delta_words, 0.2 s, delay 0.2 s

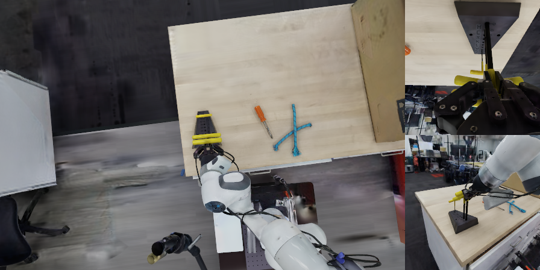R 21 1087 42, -7 74 67, -99 0 -10, 14. Camera 1271, 0 100 7, 100 0 0

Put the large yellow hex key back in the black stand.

R down 12 tipaway 0 close 14
